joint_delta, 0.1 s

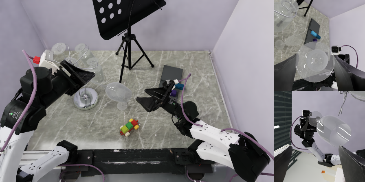R joints 38 60 17 62 -18 102, 189 -43 331, 50 80 34, 12 33 -94, 90. L joints -25 50 82 -51 1 -53, 208 177 423, 86 -41 -32, -3 -65 76, 69. Camera -180 5 966, 52 -3 -85, -2 -100 2

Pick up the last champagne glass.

R508512609233498337501 L498513555384407617485
